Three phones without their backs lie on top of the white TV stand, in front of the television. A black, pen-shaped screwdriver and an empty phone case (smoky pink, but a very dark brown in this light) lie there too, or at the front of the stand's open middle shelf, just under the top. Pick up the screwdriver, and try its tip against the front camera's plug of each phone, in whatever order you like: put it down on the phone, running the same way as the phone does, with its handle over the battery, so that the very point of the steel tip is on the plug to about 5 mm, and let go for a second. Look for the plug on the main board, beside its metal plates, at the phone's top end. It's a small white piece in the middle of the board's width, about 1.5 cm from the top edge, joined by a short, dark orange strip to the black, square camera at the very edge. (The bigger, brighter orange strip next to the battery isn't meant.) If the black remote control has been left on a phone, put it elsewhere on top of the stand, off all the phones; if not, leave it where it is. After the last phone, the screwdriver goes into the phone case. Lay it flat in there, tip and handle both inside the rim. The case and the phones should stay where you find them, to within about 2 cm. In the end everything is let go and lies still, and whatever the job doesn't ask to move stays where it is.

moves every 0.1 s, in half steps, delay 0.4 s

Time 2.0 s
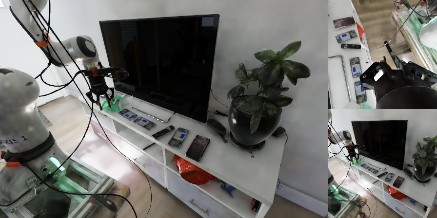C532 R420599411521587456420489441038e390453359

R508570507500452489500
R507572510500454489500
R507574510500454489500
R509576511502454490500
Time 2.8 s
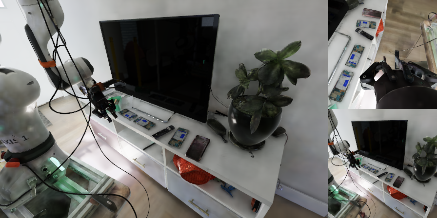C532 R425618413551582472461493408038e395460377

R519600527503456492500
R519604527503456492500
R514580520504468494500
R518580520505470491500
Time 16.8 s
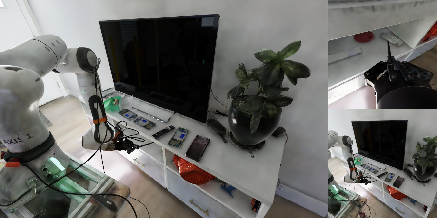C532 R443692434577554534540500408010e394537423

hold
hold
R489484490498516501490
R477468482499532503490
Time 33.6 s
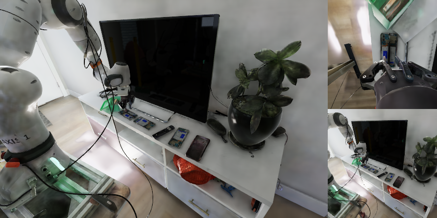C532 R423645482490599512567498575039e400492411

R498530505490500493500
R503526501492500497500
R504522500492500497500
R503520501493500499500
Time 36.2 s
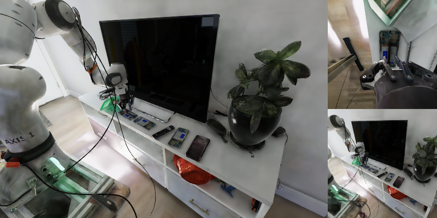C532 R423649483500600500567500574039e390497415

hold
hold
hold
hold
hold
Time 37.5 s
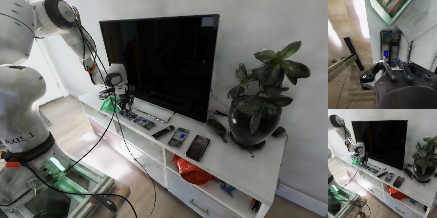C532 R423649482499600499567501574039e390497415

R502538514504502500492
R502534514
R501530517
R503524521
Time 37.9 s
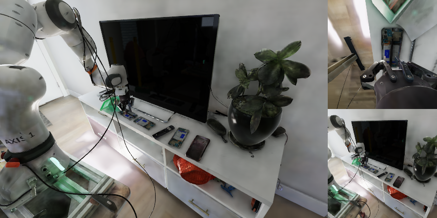C532 R424651481500600498567502574032e390497416

R502522523
R502520523
R502520519
R501516513
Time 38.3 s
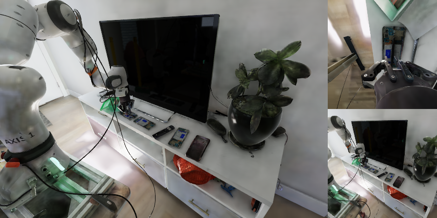C532 R424653479500600498568502574028e390499416

R501510506
R499502503
hold
hold
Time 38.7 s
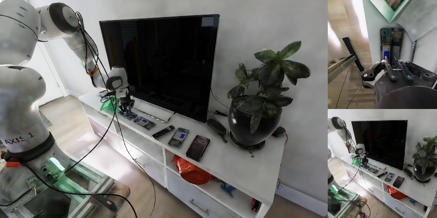C532 R424655482500600499568501573028e391500417

hold
hold
hold
hold
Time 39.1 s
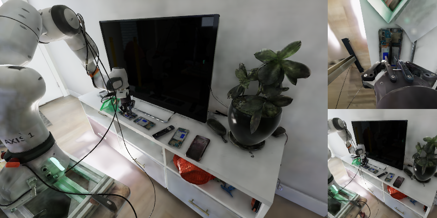C532 R424656483500600500569500573028e391502417

hold
hold
hold
hold
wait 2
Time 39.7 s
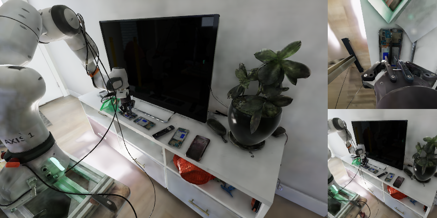C532 R424656483499600500568500573028e391502417

hold
hold
hold
hold
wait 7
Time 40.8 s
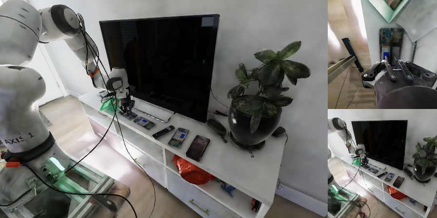C532 R424656482499600500568500573028e391501417

hold
R500502500500498500472
R500502500500498500472
R500502500500500500475
R501502502500500500485
R501502502500500500490
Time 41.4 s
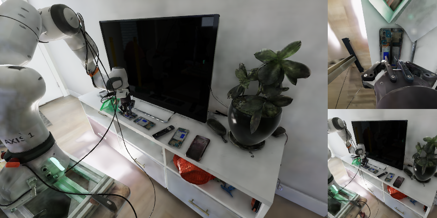C532 R424656482499600500568500573026e391501417

R501502502500500500490
R501502502500500500490
hold
hold
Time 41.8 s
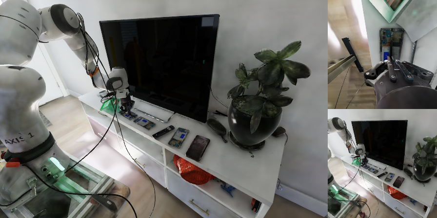C532 R424656482499600500568500574010e391501417

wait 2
R507464497500494500490
R511428491500486500490
R517422484499472498490
R519428474497458499490
R517448466496450500490
R516468462496446500490
R518482463496446500490
R518488468496444502490
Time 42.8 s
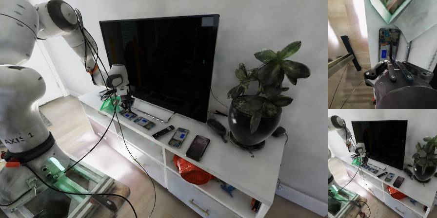C532 R426649483500600502561498579010e392497415

R516490473498444501490
R516490477498444501490
R517490479500444500490
R518490481500444500490
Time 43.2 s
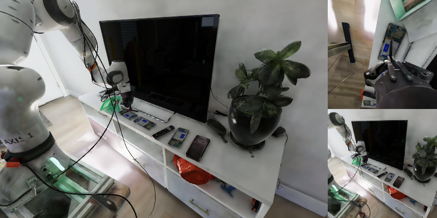C532 R428645480500600501539499592010e394492412

R518492481502444499490
R518492481502444499490
R518492481502444499490
R518490481502444499490
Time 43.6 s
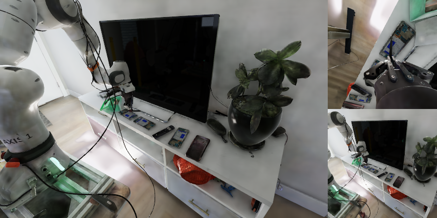C532 R431645476499600499511501599010e398491411

R518490481502444499490
R518490481502444499490
R518490481500444500490
R518490481500442500490
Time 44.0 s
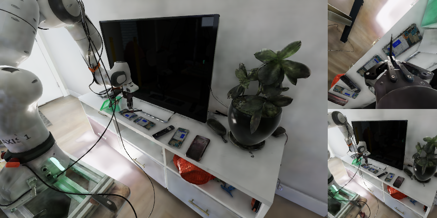C532 R434645474499600499483501599010e402490410

R518490481502442499490
R518490481502444499490
R520490480502444499490
R518490481502444499490
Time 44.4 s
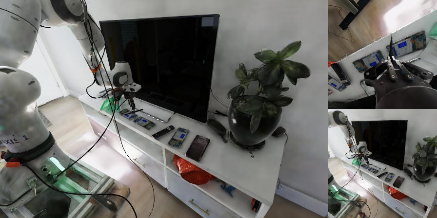C532 R436645472499600499456501590010e406489408

R519490483502444499490
R519490483502444499490
R519490483502444499490
R519490483502444499490
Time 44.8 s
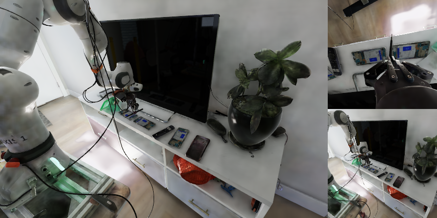C532 R439645470499600499433501574010e410489406

R519490483502444499490
R519490483502444499490
R519490483502444499490
R519490483502444499490
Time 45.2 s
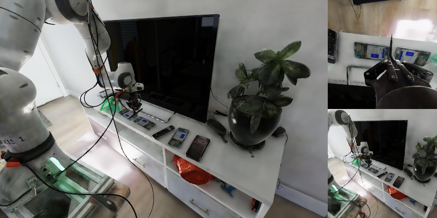C532 R441645467499600499415500552010e414488404

R520490482504444498490
R520492482504444500490
R519492483503444501490
R519490483502444499490
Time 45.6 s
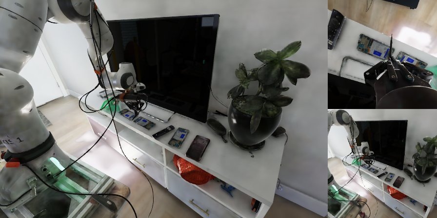C532 R444645465500600498404500526010e418488402

R519490485502444499490
R519492485502444499490
R519492483502444499490
R519494483502444499490
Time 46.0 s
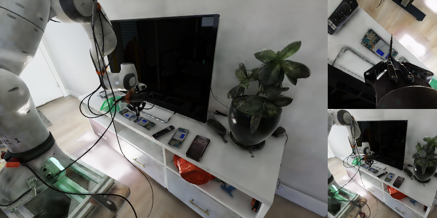C532 R447645462499600498400499498010e422488399

R519496483502444499490
R518500485502444499490
R516506486502444499490
R517512488502444499490
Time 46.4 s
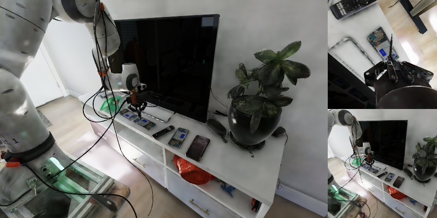C532 R449645460499600498404499470010e426488396

R512520492502454499490
R508524499502466499490
R504526505503474501490
R504526509504478500490
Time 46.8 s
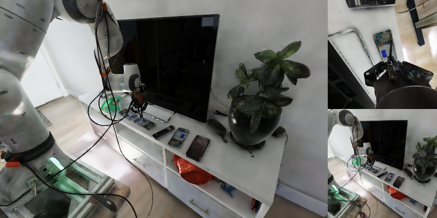C532 R451645458500600498417499445010e429488394

R508526514504480500490
R511528515505480498490
R511522515505486498490
R511518515505492498490
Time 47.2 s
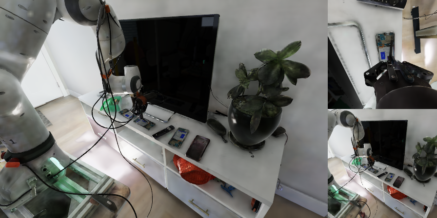C532 R451647455500600497428498431010e432489393

R513512514504496498490
R515510513
R515508513
R514508511
